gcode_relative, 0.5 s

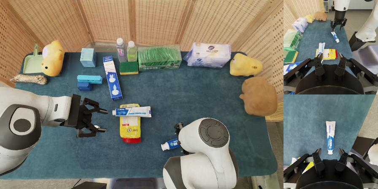R 327 -187 128, 1 0 -100, -93 -37 -1, 66. L 369 130 238, 5 -71 -71, -100 -8 1, 57. Camera 263 -20 831, 35 2 -93, 8 -100 1

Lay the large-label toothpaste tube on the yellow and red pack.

T1 G91 G1 X2.2 Y-4.5 Z-49.3 A0.0 B0.0 C0.0 S65.7
T2 G91 G1 X0.6 Y0.4 Z-0.1 A0.2 B-0.1 C0.1 S57.4
